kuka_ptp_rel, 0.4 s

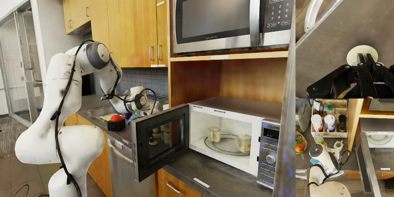R joints 48 25 -32 -118 -1 144 76, 597 143 34, 14 -20 -97, 83 56 0, 9. Camera -231 -559 504, 74 65 -19, 65 -76 -4

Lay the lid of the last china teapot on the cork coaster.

PTP_REL {A1 -0.53, A2 0.41, A3 0.52, A4 -0.02, A5 0.24, A6 0.42, A7 -0.03}
GRIP(32.5)
